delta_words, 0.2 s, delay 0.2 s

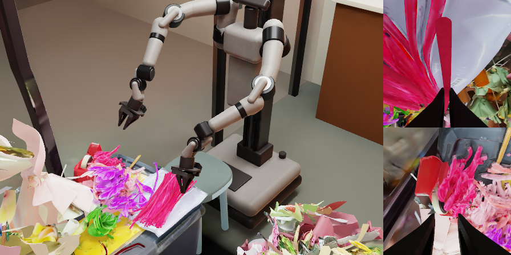R -295 1093 1611, -50 81 -29, 80 31 -51, 25. L -32 1202 1321, -13 84 -52, 89 -13 -43, 5. Camera 1277, 0 56 83, 100 0 0

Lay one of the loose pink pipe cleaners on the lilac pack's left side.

R right 0 tipaway 0 open 1 L right 10 down 6 near 10 tipnear 1 cw 1 tipright 1 close 5
